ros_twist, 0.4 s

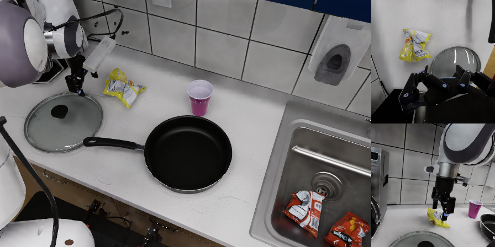R 539 274 124, 2 -1 -100, -100 -6 -2, 87. Camera -6 -304 873, 56 23 -80, 38 -93 0

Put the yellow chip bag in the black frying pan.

twist: {linear: {x: 0.116, y: -0.071, z: 0.001}, angular: {x: 0.00, y: 0.01, z: -0.01}}
gripper: {position: 0.087}
